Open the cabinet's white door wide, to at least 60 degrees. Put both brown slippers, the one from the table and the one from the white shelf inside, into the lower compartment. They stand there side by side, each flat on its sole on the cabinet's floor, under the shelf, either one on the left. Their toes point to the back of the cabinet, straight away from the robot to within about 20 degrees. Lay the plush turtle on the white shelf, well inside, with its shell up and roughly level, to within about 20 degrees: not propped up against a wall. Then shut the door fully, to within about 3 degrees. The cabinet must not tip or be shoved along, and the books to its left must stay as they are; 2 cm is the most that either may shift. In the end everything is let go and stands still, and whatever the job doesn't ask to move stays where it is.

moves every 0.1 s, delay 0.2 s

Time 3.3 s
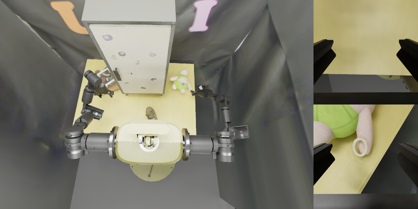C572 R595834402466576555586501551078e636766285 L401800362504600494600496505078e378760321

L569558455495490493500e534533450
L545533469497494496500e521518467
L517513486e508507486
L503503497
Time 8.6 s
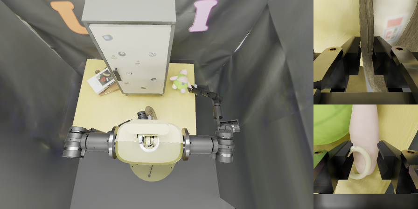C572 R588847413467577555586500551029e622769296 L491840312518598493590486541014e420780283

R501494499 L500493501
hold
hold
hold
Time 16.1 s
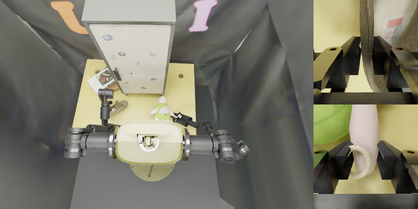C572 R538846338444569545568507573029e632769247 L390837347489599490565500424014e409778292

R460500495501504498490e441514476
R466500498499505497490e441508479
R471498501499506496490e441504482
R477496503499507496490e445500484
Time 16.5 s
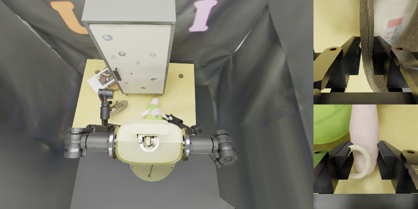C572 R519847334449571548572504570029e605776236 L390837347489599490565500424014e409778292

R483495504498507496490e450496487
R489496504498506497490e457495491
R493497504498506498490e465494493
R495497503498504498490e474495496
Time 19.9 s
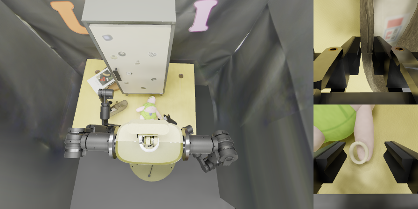C572 R514841332462577552581501559052e589775230 L390837347489599490565500424014e409778292

Re494498495
Re494498495
Re493497495
R499498502e513505512
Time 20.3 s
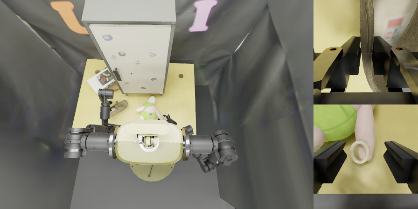C572 R513841332462577552581501559052e589776231 L390837347489599490565500424014e409778292

R494493508501500502500e512507517
R487486516503500504500e503506515
R482479523504501506500e499507520
R475471528505501507500e498508527
R470465532505500509500e496509533
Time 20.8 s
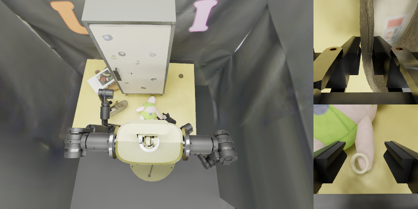C572 R510837336459574554581503558052e592778237 L390837347489599490565500424014e409778292

R466456536506500511500e496508539
R463450537506500512500e496507545
R460444536506498512500e495505551
R458439532506497512500e495501554
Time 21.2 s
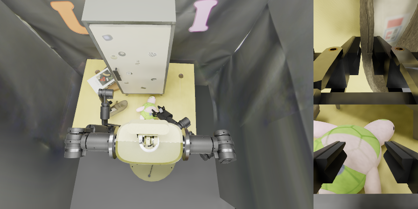C572 R497821350450563559581511558052e591781252 L390837347489599490565500424014e409778292

R457435528507496512500e495497558
R457430524507495512500e495492561
R457429517506494511500e495486563
R459431511506493510500e495480563
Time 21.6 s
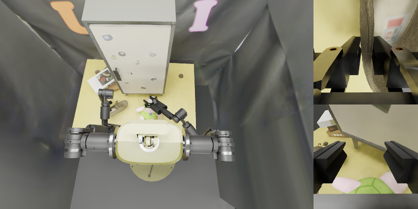C572 R479794363436546562575520562052e589781275 L390837347489599490565500424014e409778292

R461433505507492509500e496474563
R463436500506492507500e495468562
R467440496506492505500e494461560
R471446492506492503500e495455557
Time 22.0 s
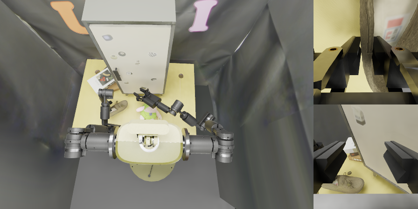C572 R462765367424531558565526571052e588771302 L390837347489599490565500424014e409778292

R474454490506492502500e496450552
R477460489506493500500e495446547
R482467490505494498500e494444540
R486471491505495498500e495441535
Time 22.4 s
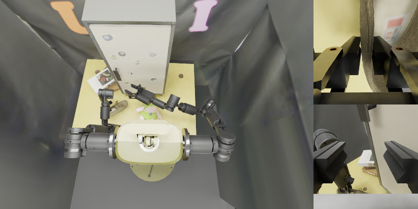C572 R449744363417524550555523580052e586752325 L390837347489599490565500424014e409778292

R490477494505497497500e496441528
R494481498506498496500e495440523
R497482502506499496500e496441517
R499485504505500495500e496445511
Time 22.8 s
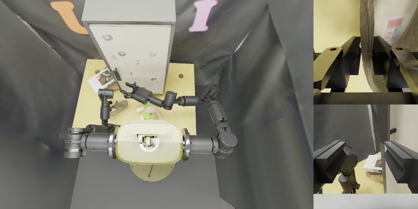C572 R443733360415523546551516585052e584728339 L390837347489599490565500424014e409778292

R501486506505501496500e496448506
R503487509504502497500e497451503
R504488510504502497500e497457500
R505489510504502497500e498463498
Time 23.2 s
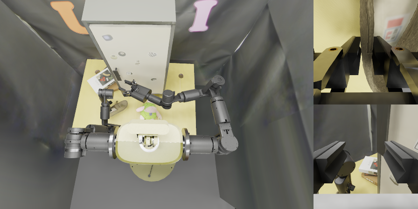C572 R444727362416525549552508585052e582705344 L390837347489599490565500424014e409778292

R505490509504503497500e497468497
R504492508503502498500e497476497
R503494505502501499500e499483497
R502496503e499490498
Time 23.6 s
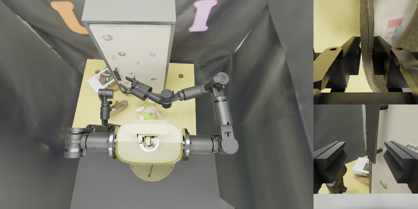C572 R445723366419526553555501583052e582690343 L390837347489599490565500424014e409778292

R501499501e499497499
hold
hold
hold
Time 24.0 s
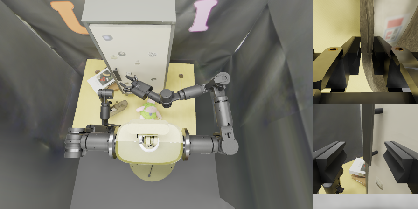C572 R446722367420526554556500583052e581686342 L390837347489599490565500424014e409778292

hold
R495501504500500500495
R490502507500500500495
R489502508500501500494
R489502508500500500494
R489503508500500500494
R489503507500500500494
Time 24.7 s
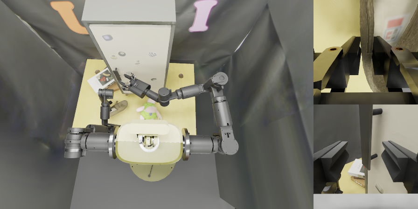C572 R443722370421526555557500582045e578686342 L390837347489599490565500424014e409778292

R489503507500500500494
R490503507500500500495e493511500
R489504506500500500494e493512500
R489504507499500500495
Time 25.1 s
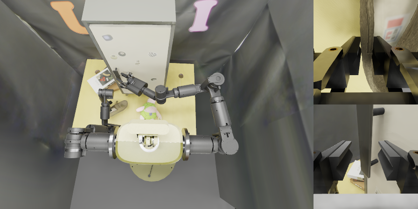C572 R438723374421526555557500582035e575688342 L390837347489599490565500424014e409778292

R489504507500500500495
R489504507
R494502503500500500494
R498500500500500500495
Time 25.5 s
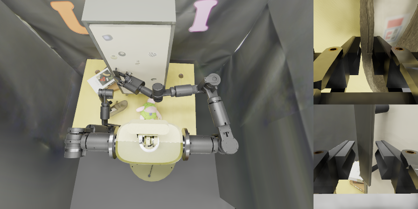C572 R434725377421526555557501582028e572691341 L390837347489599490565500424014e409778292

R500500500500500500494
R500500500500500500494
R500500500500500500495
R500500500500500500494
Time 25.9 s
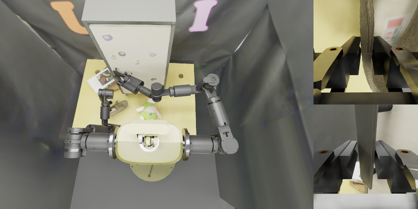C572 R433725378421526555557500582021e570692341 L390837347489599490565500424014e409778292

R500500500500500500495
R500500500500500500495
R501500494500497500507
R502500488500495500500
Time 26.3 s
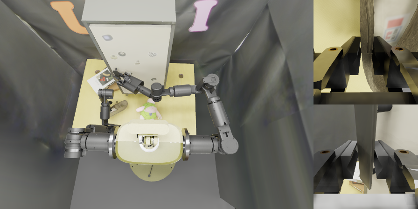C572 R433725378421526555557500582021e571692341 L390837347489599490565500424014e409778292

R503500487500495500500e510506503
R503500487500496500500e510507503
R503500487500496500500
R503500486500495500500
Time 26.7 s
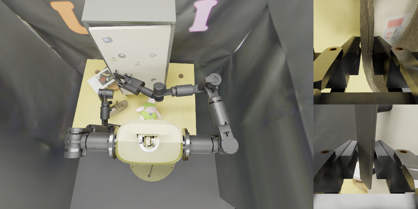C572 R433725373417526550552500585020e574692342 L390837347489599490565500424014e409778292

R503500487500495500500
R503500490500496500500
R503500490500496500500
R504500488500495500500
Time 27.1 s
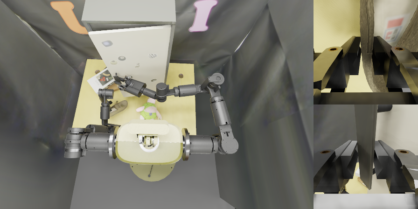C572 R434725368414526544546500589021e578692343 L390837347489599490565500424014e409778292

R505500486499495500500
R505501487499496500500e510502502
R505501487500495500500e510503502
R505500487500495500500
